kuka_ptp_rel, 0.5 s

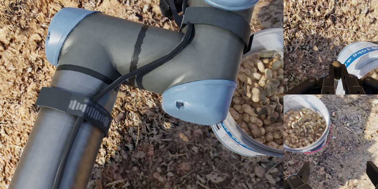R joints -72 -55 -112 -77 81 14, 378 -338 453, 47 -1 -88, 1 -100 2, 88. L joints -105 -113 -73 -84 90 -46, 597 -23 292, 1 0 -100, 49 -87 0, 13. Camera 369 57 953, 26 4 -97, 1 -100 -4

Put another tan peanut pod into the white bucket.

L: PTP_REL {A1 -7.72, A2 -7.45, A3 7.05, A4 0.33, A5 -0.01, A6 -7.73}
L: GRIP(12.9)
